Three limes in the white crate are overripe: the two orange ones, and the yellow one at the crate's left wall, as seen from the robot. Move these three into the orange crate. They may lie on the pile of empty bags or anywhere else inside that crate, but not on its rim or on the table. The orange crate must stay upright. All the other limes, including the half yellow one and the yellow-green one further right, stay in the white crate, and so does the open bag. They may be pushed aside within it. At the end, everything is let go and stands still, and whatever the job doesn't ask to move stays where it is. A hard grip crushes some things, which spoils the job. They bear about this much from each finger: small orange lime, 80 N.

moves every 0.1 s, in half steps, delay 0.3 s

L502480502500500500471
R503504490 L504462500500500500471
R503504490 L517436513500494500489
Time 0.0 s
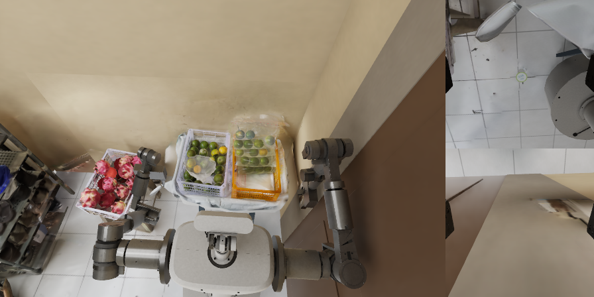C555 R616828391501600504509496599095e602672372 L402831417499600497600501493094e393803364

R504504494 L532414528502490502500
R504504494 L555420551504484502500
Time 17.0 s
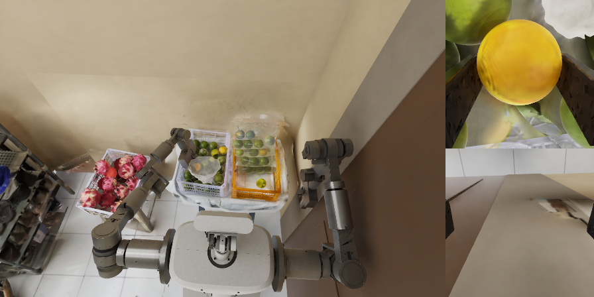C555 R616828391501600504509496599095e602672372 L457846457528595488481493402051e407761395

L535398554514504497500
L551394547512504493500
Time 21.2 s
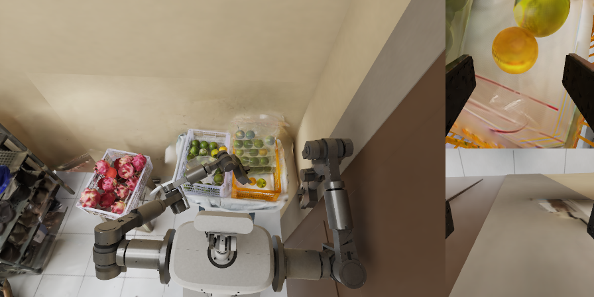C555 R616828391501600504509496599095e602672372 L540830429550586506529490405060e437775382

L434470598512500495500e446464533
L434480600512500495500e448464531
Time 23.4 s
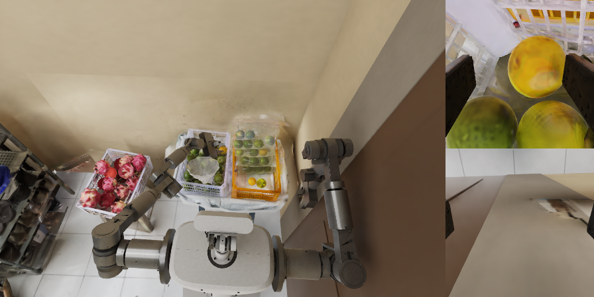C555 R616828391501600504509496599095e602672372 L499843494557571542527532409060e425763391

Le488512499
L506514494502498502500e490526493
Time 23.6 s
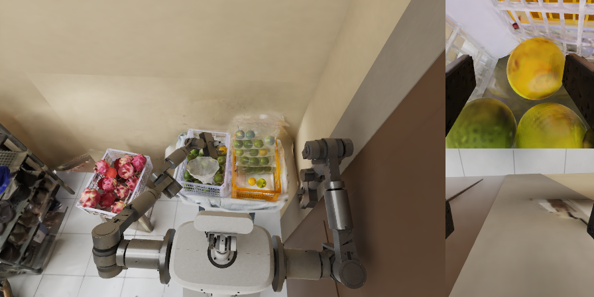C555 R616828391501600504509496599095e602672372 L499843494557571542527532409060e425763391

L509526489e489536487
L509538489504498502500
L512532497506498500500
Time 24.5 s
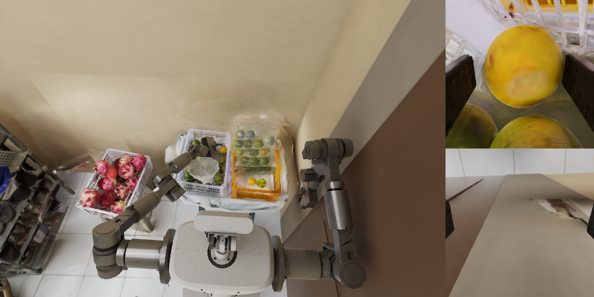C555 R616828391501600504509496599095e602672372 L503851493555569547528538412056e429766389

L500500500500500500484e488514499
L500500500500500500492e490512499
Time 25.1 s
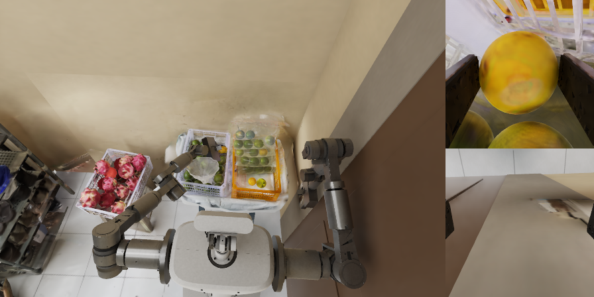C555 R616828391501600504509496599095e602672372 L503851493555569547529538412053e430765389

Le490512499
L494480502
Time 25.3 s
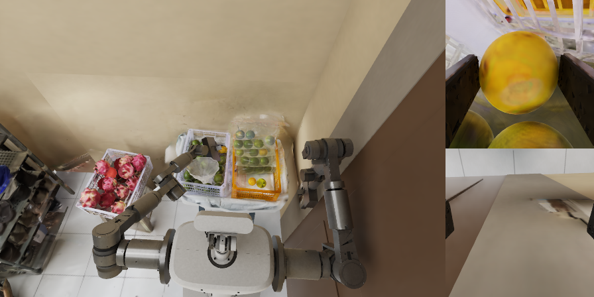C555 R616828391501600504509496599095e602672372 L503851493555569547529538412053e429766389

L490460505
L483448511496502506490
L487432519492500506490e506438528
L490404507488498507490
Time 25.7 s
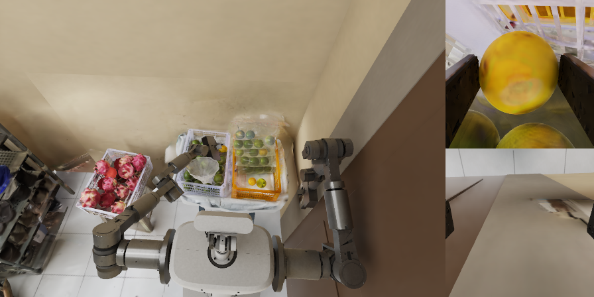C555 R616828391501600504509496599095e602672372 L502847494555569547529537412053e425768390

L487392487486496507490
L490398469487496509490
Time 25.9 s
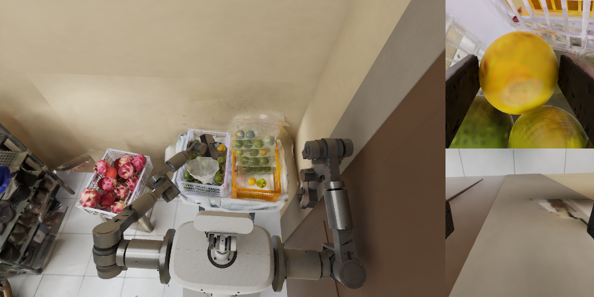C555 R616828391501600504509496599095e602672372 L500841496553572545529535411053e422765391

L497408454487496511490
L522426429487500511490
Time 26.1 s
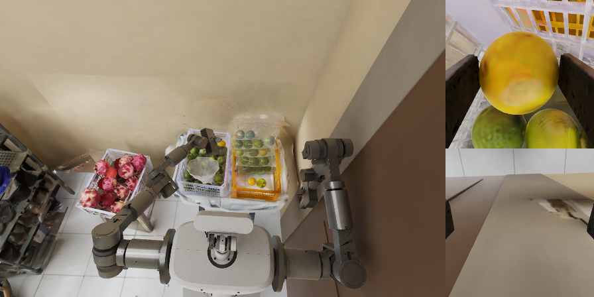C555 R616828391501600504509496599095e602672372 L500829494551575541530530409053e419761394

L542446409489502511490
L558466402491502509490e529520488
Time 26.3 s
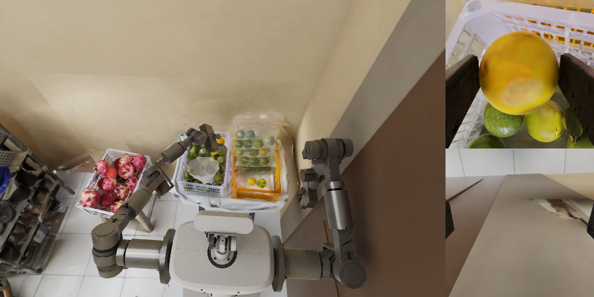C555 R616828391501600504509496599095e602672372 L499820489547579538530526408053e415758396

L566480398491504509490e545528483
L572494395490506507490
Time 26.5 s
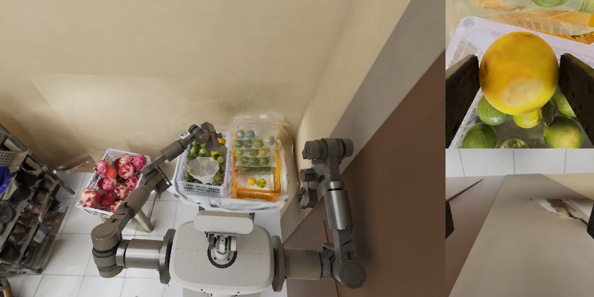C555 R616828391501600504509496599095e602672372 L503813479544583534529523407053e416757396

L574498395492506506490
L572510395493504508490
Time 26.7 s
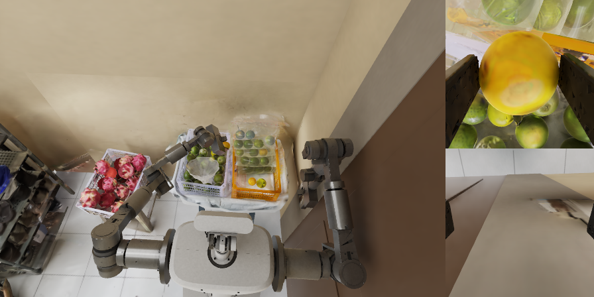C555 R616828391501600504509496599095e602672372 L510811468542586530528520406053e419759395

L570520395491504509490
L558546402491504509490e564536464
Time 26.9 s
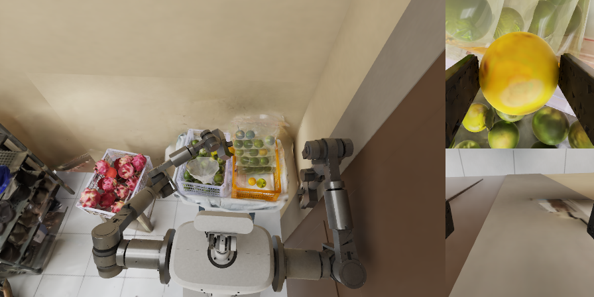C555 R616828391501600504509496599095e602672372 L518811458541587527525518405053e425761393

L550568409491504511490e563546456
L538584428491502511490
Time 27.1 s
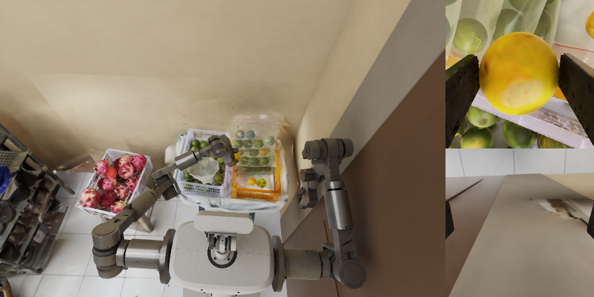C555 R616828391501600504509496599095e602672372 L525813447538589524524515404053e430763390

L525590448493502508490
L514578469496500506490
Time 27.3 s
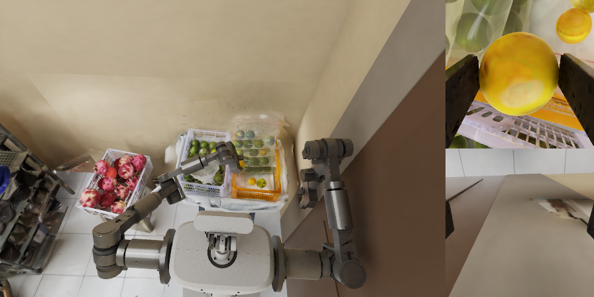C555 R616828391501600504509496599095e602672372 L530820437535592520522513403053e437767387

L507564484496500504490e522530471
L502544492e518524475
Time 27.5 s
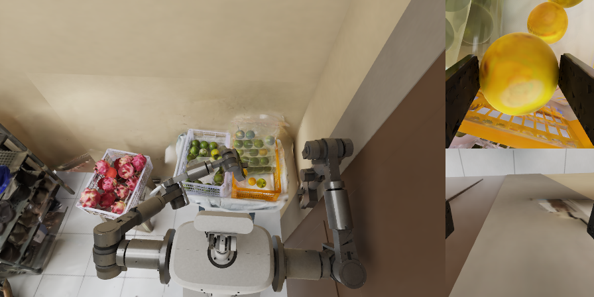C555 R616828391501600504509496599095e602672372 L533829431532593517520511403053e440770383

L502528494
L502512498500500502514
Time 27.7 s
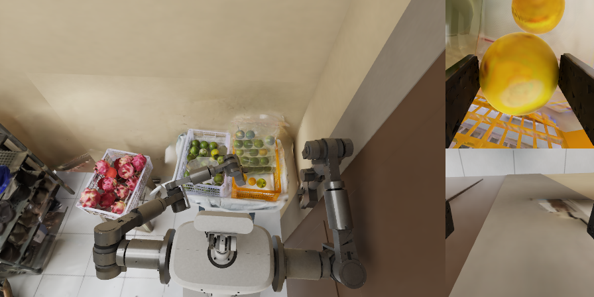C555 R616828391501600504509496599095e602672372 L534836430529594516520511403053e442774380

L502502500500500502512
hold
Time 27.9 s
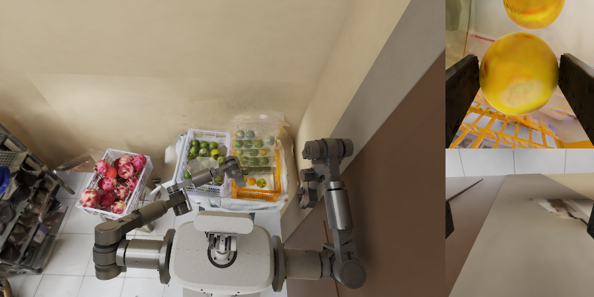C555 R616828391501600504509496599095e602672372 L534840429529594516520510403053e444775379

hold
hold
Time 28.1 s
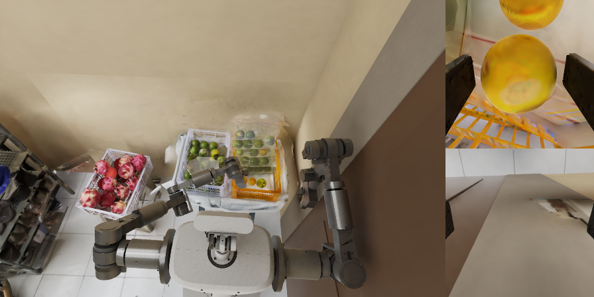C555 R616828391501600504509496599095e602672372 L534840429529594516520510403066e444775378

hold
hold
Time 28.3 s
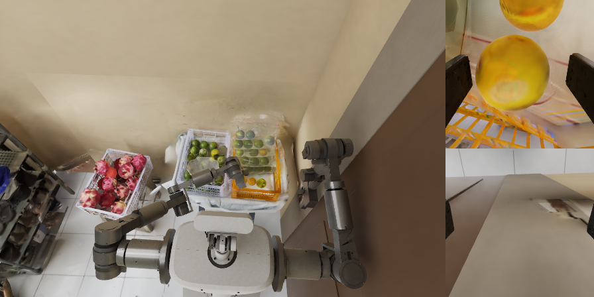C555 R616828391501600504509496599095e602672372 L534840429529595516520510403065e444775378

hold
hold
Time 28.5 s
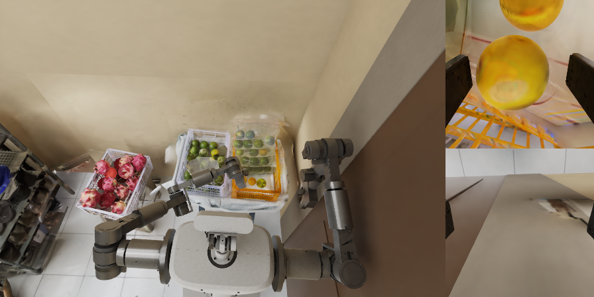C555 R616828391501600504509496599095e602672372 L534840429529594516520510403065e444775378

hold
L496480498
L494462496
L490432497
L486408495
L486402495
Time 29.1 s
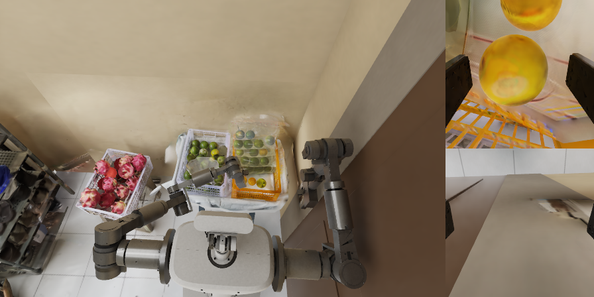C555 R616828391501600504509496599095e602672372 L534838428529595516520510403065e444774379

L486406495
L488420495
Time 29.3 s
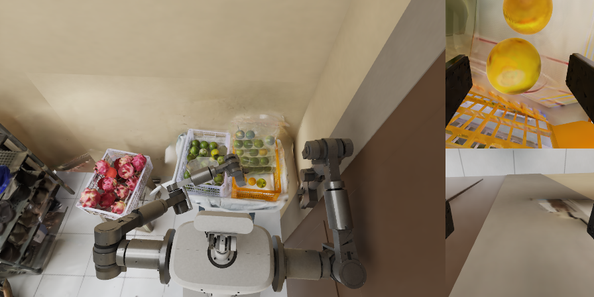C555 R616828391501600504509496599095e602672372 L532827427529595515520510403065e443771381

L490434497
L494456498
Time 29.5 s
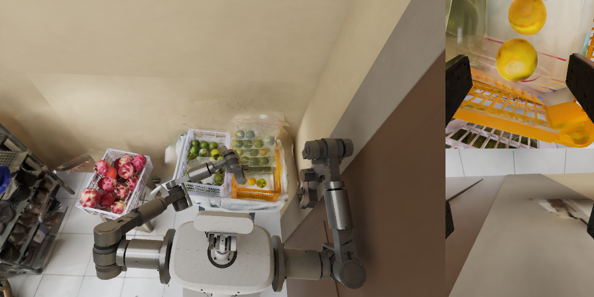C555 R616828391501600504509496599095e602672372 L531817426529595515520510403065e443768383

L496470498
L498486498
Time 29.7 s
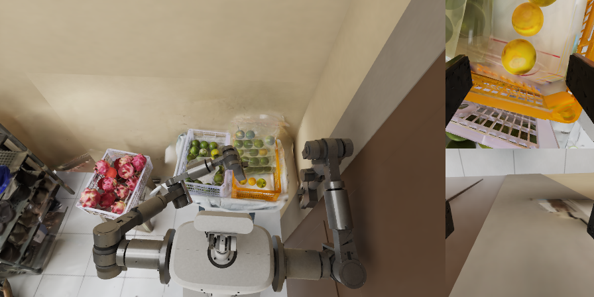C555 R616828391501600504509496599095e602672372 L530811426529594516520510403065e443766384

Le490492507
Le490494507
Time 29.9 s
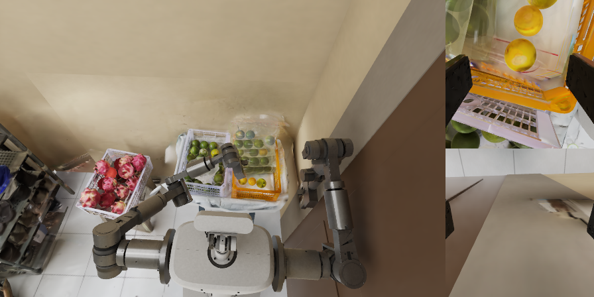C555 R616828391501600504509496599095e602672372 L529807426529594516520510403065e443764385

hold
hold
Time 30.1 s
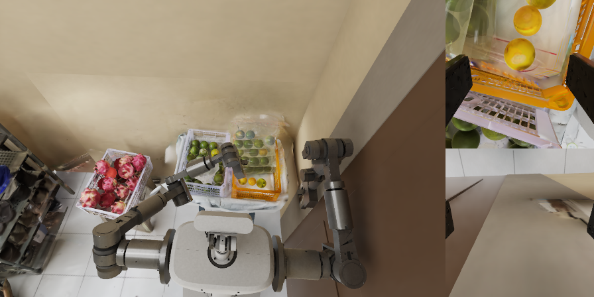C555 R616828391501600504509496599095e602672372 L529806425529595515520510403065e442763386

hold
hold
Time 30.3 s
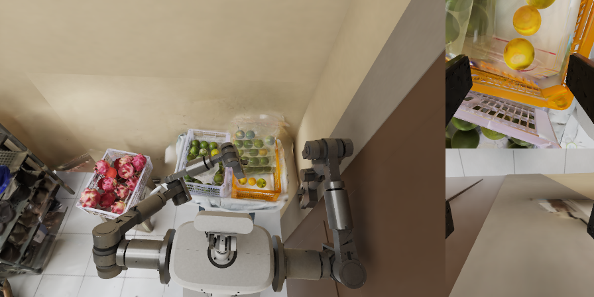C555 R616828391501600504509496599095e602672372 L529806426529595515520510403065e442762386

hold
hold
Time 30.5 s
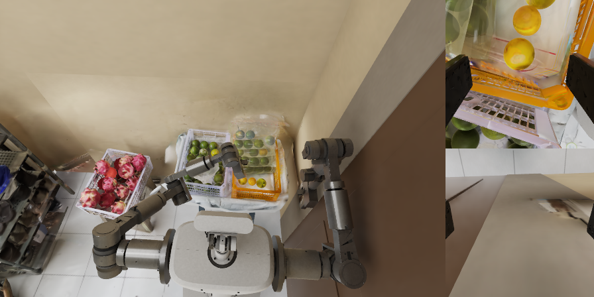C555 R616828391501600504509496599095e602672372 L529806426529595515520510403065e442762386

hold
hold
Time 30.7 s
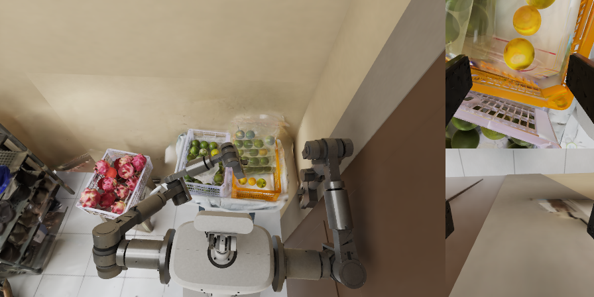C555 R616828391501600504509496599095e602672372 L529806426529595515520510403065e442762386

hold
hold
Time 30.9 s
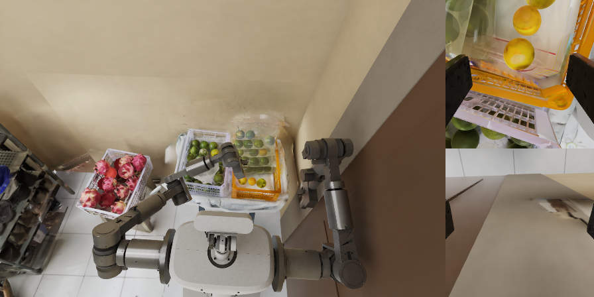C555 R616828391501600504509496599095e602672372 L529806426529595515520510403065e442762386

hold
hold
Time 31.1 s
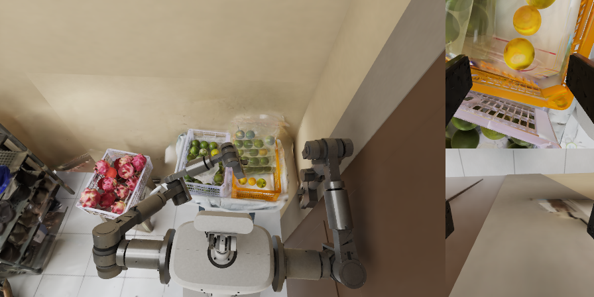C555 R616828391501600504509496599095e602672372 L529806426529595515520510403065e442762386

hold
hold
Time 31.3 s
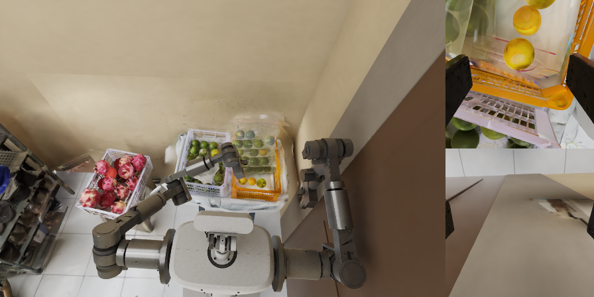C555 R616828391501600504509496599095e602672372 L529806426529595515520510403065e442762386

done
